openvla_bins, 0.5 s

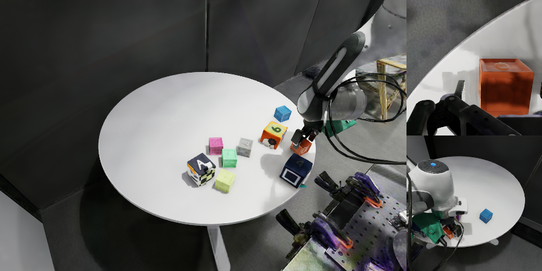R 411 37 874, -1 71 70, -87 34 -35, 88. Camera 676, 1 -71 -70

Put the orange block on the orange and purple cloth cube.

128 127 127 128 128 129 139
